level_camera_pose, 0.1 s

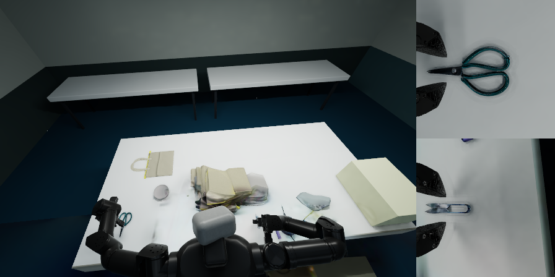R 340 1324 362, 0 96 29, -100 0 1, 40. L -695 1288 331, 0 100 -5, 100 1 2, 42. Camera 1349, -2 73 68, 100 3 0
R585831341500596529400500501040 L326822333500600495600501502042

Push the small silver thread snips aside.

R585833340500596529400500501038
